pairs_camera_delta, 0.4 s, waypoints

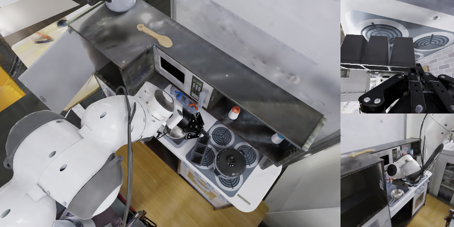R 148 90 927, 76 53 38, 39 -83 39, 8. Camera 952, 0 -45 -89

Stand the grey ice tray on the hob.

position x=+4 y=-2 z=+18 rotation rx=-1.3 ry=+0.0 rz=+0.2 grip=-8
